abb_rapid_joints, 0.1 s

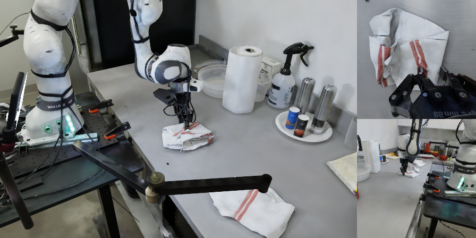R joints -8 30 -12 -140 -27 173 9, 439 -163 20, 0 -16 -99, 3 99 -16, 43. Camera -96 -997 740, 43 70 -57, 86 -52 0
MoveAbsJ [-8.5,30.2,-12.3,-140.2,-27.0,172.8,9.4], vmax, fine, tool0;
g_MoveTo 43.2;

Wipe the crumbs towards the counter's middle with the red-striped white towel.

MoveAbsJ [-12.3,30.8,-10.2,-139.0,-27.3,172.5,5.8], vmax, fine, tool0;
g_MoveTo 4.9;
